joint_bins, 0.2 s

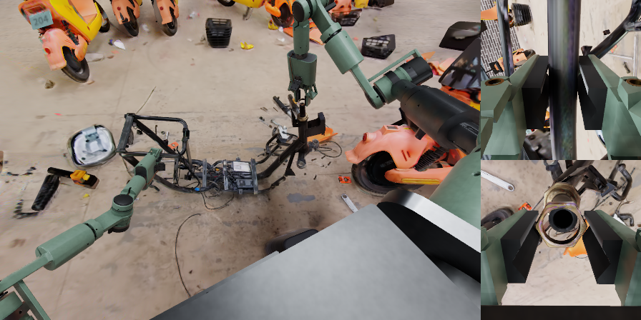R joints 153 -49 -105 -66 32 124 -107, 664 -581 638, 2 -28 -96, 94 34 -7, 31. L joints 42 102 -27 -28 52 22 -11, 821 -7 452, 82 -40 -40, -29 32 -90, 19. Torso joints 302. Base. Head -27 50. Camera 99 -29 1164, 58 -29 -76, -45 -89 0

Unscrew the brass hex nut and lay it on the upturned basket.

129 126 135 117 125 143 129 70 126 125 141 126 120 131 122 143 128 128 128 128 128 128
